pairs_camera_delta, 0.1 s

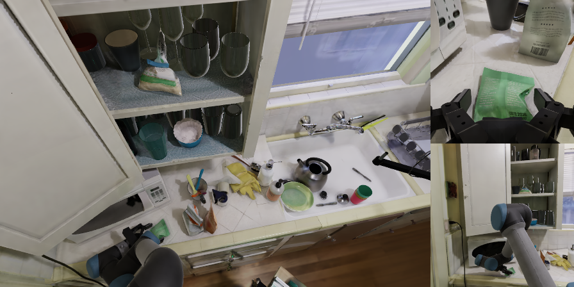R -274 414 1088, 63 -17 76, 71 53 -46, 85. Camera 1152, 0 -57 -82

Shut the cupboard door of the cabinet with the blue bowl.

position x=-5 y=-5 z=-14 rotation rx=+0.1 ry=+0.0 rz=+0.0 grip=+1
